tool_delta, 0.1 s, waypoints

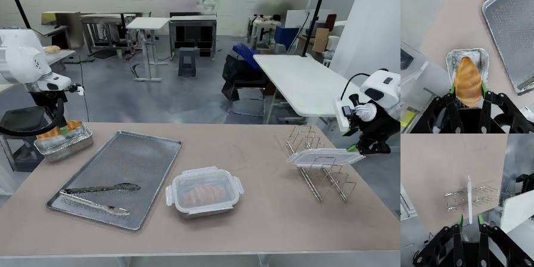R 430 342 444, 3 89 45, 2 -45 89, 40. L -526 462 641, 0 100 0, 74 0 -67, 63. Camera 559, 2 59 81, 100 -3 0

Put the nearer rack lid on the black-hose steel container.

R501500522500500500501 L500500515500500500460
